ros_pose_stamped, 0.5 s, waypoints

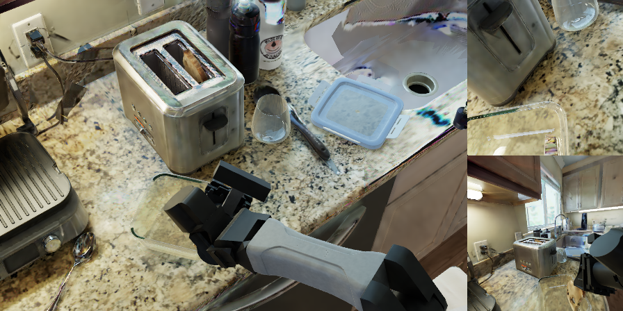R 338 14 95, 67 -54 -52, -74 -56 -37, 27. Camera -186 355 1025, 51 -38 -77, -60 -80 0
pose: {position: {x: 0.3380, y: 0.0137, z: 0.0950}, orientation: {x: 0.737, y: -0.464, z: 0.489, w: 0.057}}
gripper: {position: 0.0267}

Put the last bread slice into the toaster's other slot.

pose: {position: {x: 0.3327, y: 0.0097, z: 0.0821}, orientation: {x: 0.747, y: -0.458, z: 0.477, w: 0.064}}
gripper: {position: 0.0279}
